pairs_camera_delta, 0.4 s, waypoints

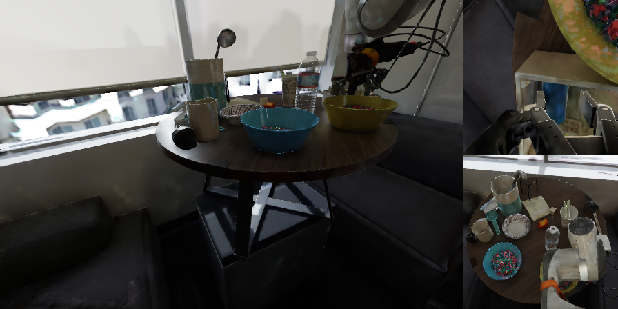R 431 -179 634, 33 77 55, -94 22 25, 39. Camera 202, -6 -88 -47

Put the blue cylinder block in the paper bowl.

position x=-11 y=+4 z=+1 rotation rx=+0.8 ry=+0.0 rz=+0.2
